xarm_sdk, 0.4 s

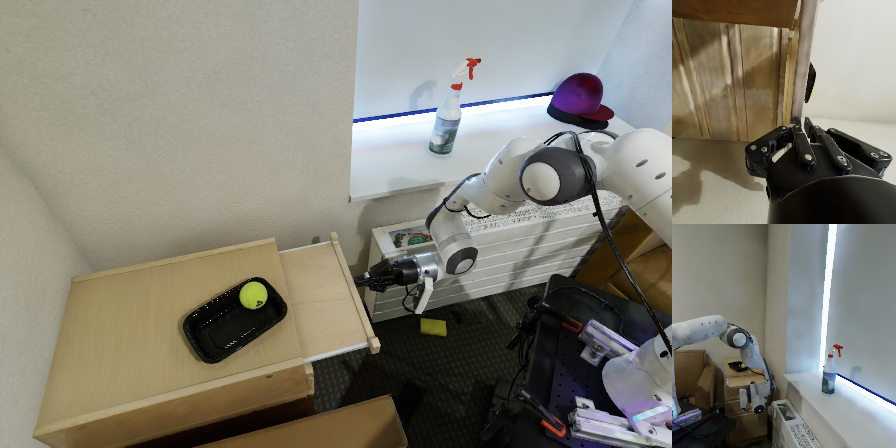R 636 -11 -35, 69 72 3, -3 -1 100, 15. Camera 387 560 822, 35 -61 -71, -86 -51 1
arm.set_servo_cartesian([635.6, -11.1, -35.4, 88.1, 0.9, 136.1])
arm.set_gripper_position(147)

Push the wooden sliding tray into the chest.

arm.set_servo_cartesian([683.8, 39.7, -42.1, 90.0, -0.2, 136.6])
arm.set_gripper_position(143)
